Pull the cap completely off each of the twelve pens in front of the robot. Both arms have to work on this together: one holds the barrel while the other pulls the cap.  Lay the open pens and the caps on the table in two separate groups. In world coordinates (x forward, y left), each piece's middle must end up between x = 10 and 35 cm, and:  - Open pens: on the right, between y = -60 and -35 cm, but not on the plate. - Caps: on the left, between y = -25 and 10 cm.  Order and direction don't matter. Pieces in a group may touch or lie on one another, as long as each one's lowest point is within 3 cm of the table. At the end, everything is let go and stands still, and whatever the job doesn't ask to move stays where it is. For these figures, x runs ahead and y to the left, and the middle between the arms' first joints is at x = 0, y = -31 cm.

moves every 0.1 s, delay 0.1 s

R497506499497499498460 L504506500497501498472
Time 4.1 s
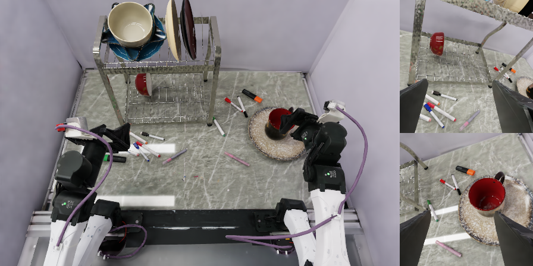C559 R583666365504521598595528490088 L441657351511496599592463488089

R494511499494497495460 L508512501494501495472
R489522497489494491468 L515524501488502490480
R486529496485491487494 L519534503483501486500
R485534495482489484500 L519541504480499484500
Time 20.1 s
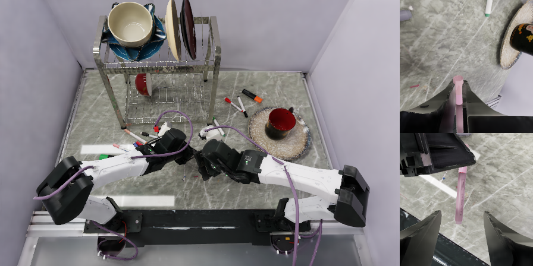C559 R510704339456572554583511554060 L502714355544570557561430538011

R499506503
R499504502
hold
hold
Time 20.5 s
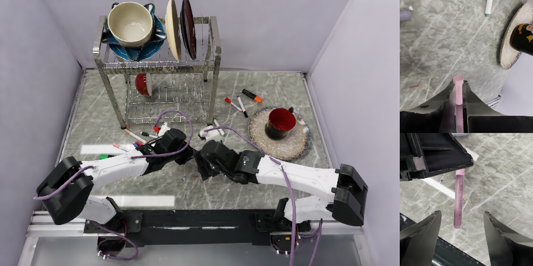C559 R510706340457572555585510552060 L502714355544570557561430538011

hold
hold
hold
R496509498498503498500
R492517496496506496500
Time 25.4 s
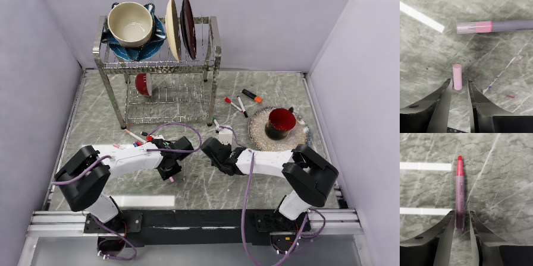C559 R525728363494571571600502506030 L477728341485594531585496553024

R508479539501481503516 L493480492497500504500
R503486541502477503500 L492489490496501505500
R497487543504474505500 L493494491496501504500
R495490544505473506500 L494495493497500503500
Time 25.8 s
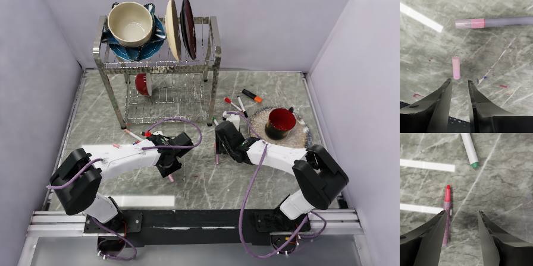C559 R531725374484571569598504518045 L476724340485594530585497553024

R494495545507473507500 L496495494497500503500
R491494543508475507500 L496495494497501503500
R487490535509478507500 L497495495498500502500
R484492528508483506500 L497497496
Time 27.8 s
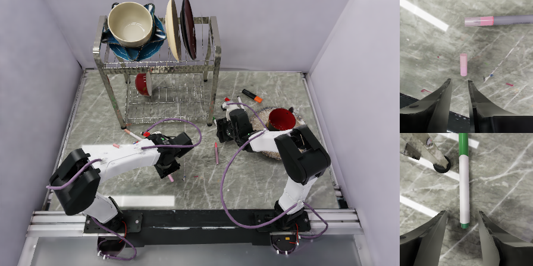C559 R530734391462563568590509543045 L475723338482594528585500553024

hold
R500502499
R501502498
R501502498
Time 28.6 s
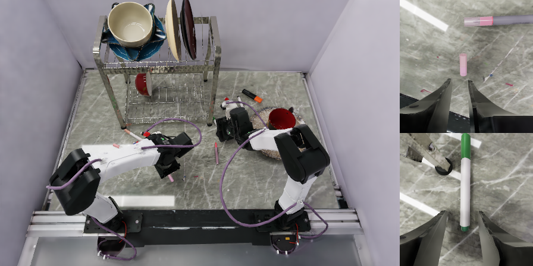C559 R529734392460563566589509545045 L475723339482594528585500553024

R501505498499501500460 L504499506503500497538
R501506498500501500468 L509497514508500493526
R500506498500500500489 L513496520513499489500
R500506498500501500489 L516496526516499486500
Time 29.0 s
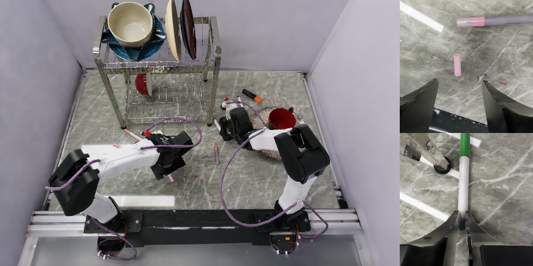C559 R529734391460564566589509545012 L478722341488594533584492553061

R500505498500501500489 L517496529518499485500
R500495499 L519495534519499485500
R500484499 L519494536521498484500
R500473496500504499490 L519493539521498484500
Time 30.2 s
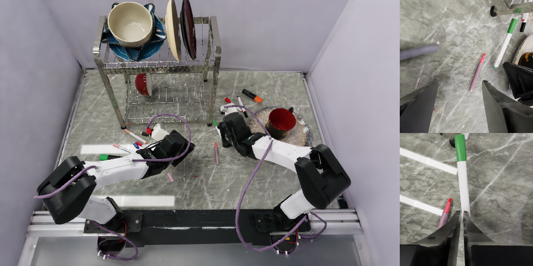C559 R530722374474568568594501535000 L495718363528562573562430536061

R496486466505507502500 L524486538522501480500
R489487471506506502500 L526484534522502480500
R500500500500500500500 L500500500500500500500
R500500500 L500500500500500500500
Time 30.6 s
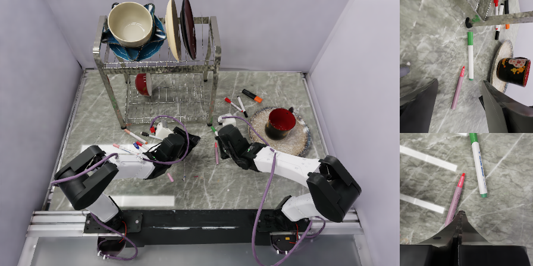C559 R526721363474569568593500536000 L501720371534549580551419527061

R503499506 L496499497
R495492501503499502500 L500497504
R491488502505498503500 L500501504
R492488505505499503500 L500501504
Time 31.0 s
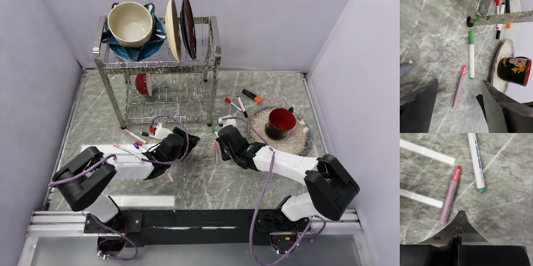C559 R530724364477572565594499534000 L499719370533551579553420529061

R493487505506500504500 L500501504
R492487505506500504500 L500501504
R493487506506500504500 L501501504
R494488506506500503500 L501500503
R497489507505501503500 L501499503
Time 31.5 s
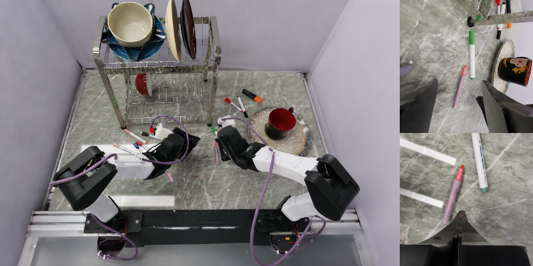C559 R528723364475571566593500536000 L499720370533551579553420529061

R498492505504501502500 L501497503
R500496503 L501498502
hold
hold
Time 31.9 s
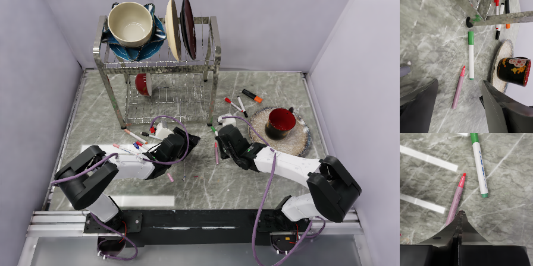C559 R527720365474568569594501535000 L500719370534550580552420529061

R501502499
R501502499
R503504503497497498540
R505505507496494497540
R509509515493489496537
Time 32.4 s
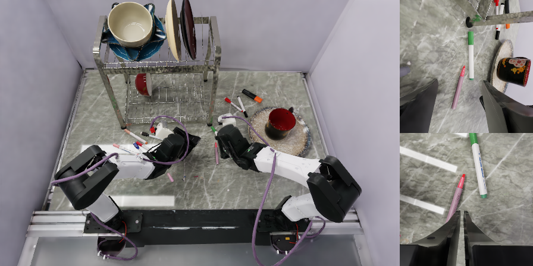C559 R528720365474568568593499536038 L500719370534550580552420529061

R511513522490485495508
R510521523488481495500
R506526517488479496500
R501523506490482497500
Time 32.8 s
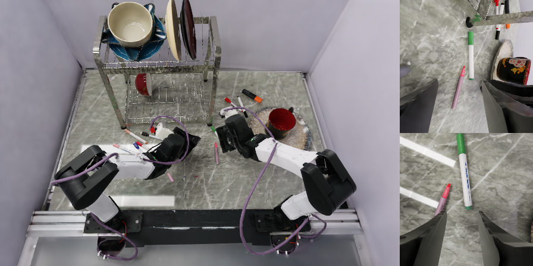C559 R533724374471574561589498545045 L500719370534550580552420529061

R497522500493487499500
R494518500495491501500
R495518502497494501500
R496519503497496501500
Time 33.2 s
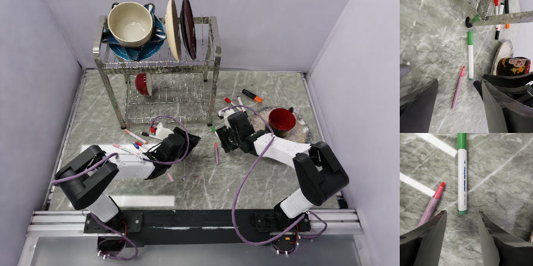C559 R533728374467577555585498553045 L500719370534550580552420528061

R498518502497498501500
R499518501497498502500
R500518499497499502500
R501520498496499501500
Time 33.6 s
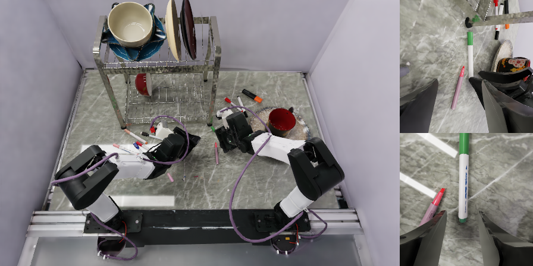C559 R532731376466576556584498554045 L500719370534550580552420528061

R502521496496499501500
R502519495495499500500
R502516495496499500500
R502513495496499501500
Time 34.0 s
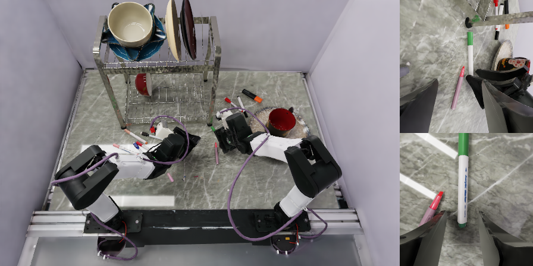C559 R532733377466576556584498554045 L500719370534550580552420528061

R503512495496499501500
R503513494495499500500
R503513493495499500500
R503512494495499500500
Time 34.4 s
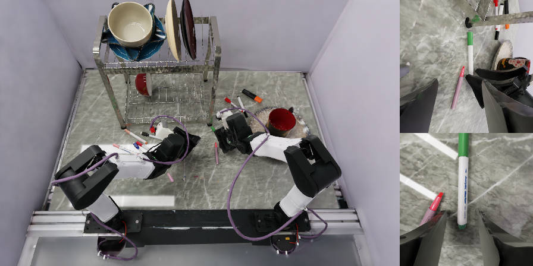C559 R532734377465576555584499554045 L500719370534550580552420528061

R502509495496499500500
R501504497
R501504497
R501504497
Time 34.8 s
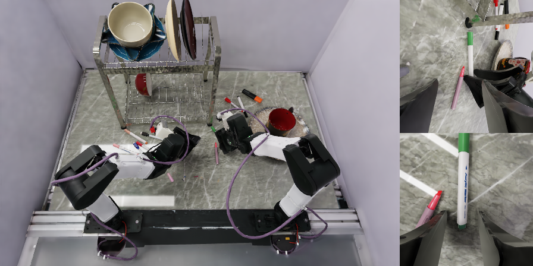C559 R532735376464576554584500555045 L500719370534550580552420528061

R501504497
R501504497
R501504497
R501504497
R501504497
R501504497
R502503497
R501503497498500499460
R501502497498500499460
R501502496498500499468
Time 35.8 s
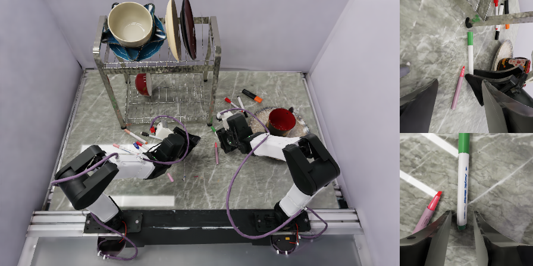C559 R532735376464576554583500555022 L500719370534550580552420529061

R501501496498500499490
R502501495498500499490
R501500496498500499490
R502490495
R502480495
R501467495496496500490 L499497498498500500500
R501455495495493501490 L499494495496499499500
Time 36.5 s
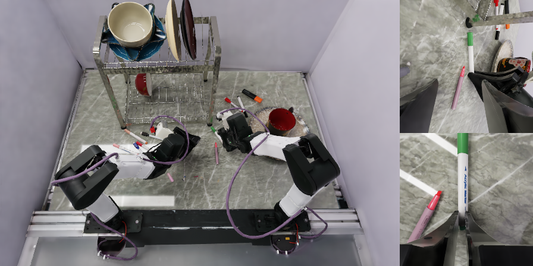C559 R532734375465578551583501556011 L500719370533551580553420529061

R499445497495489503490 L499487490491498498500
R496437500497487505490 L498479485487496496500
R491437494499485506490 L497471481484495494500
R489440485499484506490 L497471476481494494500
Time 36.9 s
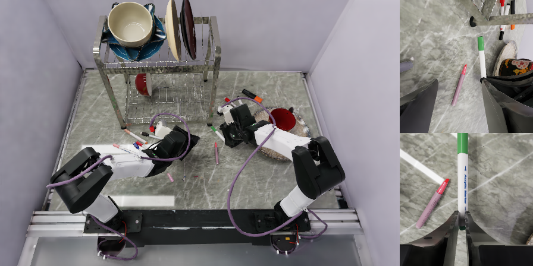C559 R533725374460582541579507561011 L499716369531556577553423535061

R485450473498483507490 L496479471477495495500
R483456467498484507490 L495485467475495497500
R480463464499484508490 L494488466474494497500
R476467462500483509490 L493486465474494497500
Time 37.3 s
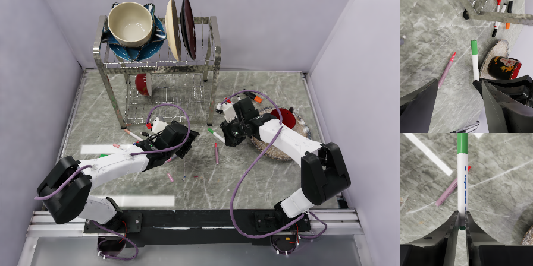C559 R531716365452583527569517571011 L499706365529567568547428551061

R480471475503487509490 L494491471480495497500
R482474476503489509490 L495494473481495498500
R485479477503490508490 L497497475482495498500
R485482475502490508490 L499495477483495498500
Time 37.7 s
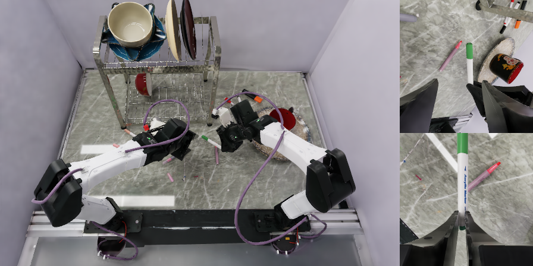C559 R526713358445581519560522577011 L498702359526577558543437564061

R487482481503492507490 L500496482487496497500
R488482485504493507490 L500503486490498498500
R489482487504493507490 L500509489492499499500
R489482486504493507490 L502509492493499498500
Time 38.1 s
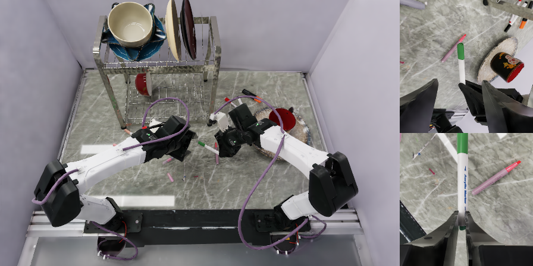C559 R524712352442580514555526580011 L498700357525580554541441569061

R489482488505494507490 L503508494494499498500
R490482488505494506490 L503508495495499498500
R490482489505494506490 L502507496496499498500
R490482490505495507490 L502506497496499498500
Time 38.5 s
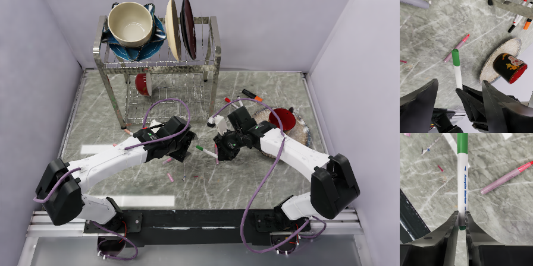C559 R522712349440579511551528581011 L498701357525582552541442571061

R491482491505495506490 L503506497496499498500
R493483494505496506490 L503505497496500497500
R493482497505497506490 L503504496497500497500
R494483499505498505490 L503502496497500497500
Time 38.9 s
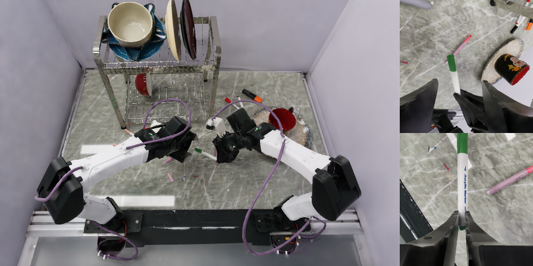C559 R522712347439578509549529582011 L498702357525582551542443571061

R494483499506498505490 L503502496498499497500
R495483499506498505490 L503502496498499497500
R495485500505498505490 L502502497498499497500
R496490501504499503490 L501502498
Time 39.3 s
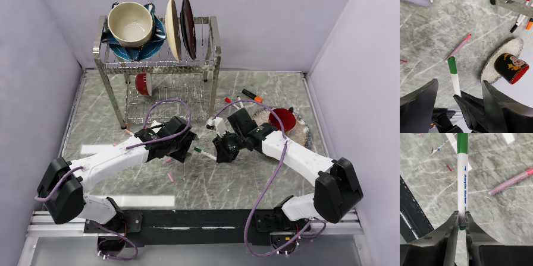C559 R521708346436576511547528584011 L499702357526582551540443572061

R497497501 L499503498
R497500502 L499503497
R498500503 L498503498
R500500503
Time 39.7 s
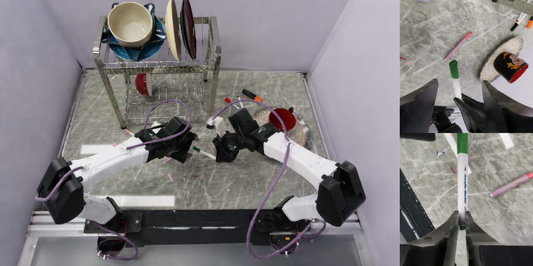C559 R520707346435575511546527585011 L499703356527583550539444573061

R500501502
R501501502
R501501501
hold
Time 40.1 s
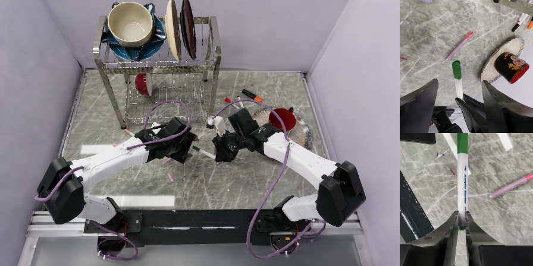C559 R520707347435575512546527585011 L499703356527583550539444573061

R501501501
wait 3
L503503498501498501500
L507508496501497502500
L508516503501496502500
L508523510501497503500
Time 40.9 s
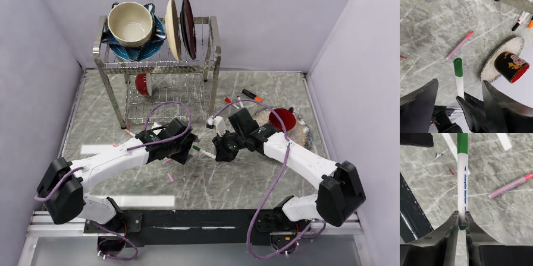C559 R520707347435575512546527585011 L500703355527582550539443573061

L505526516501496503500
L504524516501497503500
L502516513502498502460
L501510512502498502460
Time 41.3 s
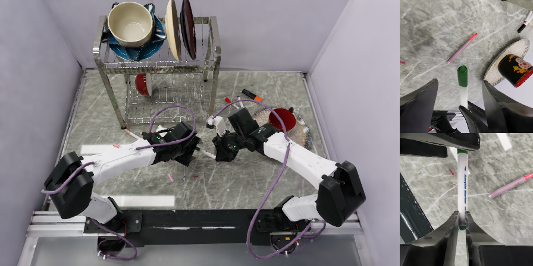C559 R520707347435575512546527585011 L503709356526583550539444573050

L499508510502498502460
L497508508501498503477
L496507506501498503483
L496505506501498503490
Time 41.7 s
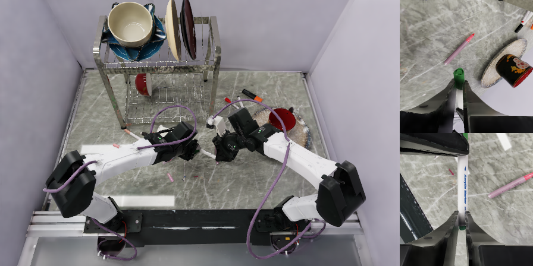C559 R520707347435575512546526585011 L503709357527582550538443573011

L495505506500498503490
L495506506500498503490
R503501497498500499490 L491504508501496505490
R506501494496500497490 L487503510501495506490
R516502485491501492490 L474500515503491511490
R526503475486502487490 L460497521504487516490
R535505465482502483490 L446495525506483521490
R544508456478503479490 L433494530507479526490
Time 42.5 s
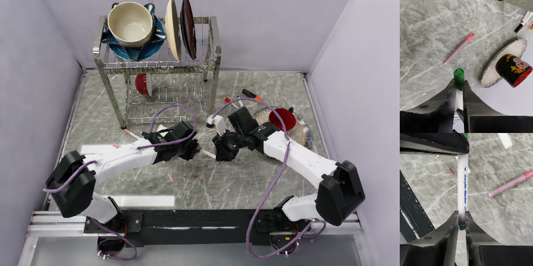C559 R522706346438578510547528584011 L501709358523583551538444574011

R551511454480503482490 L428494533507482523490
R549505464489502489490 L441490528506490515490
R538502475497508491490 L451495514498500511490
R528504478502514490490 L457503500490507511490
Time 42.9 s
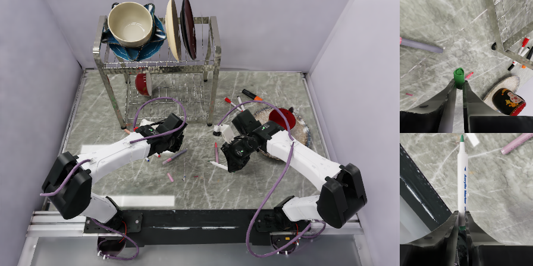C559 R533709336450586499555533577011 L484708367502582557534446577011

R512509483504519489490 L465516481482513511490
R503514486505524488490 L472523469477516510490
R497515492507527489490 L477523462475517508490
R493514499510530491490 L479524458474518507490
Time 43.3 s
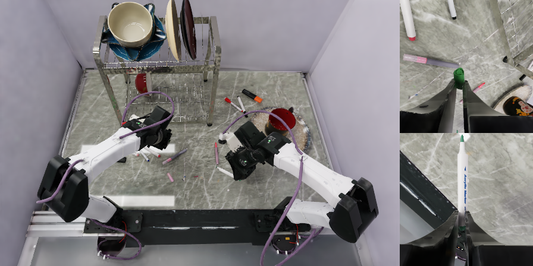C559 R536712328461592508568523569011 L473711364499590544544460581011

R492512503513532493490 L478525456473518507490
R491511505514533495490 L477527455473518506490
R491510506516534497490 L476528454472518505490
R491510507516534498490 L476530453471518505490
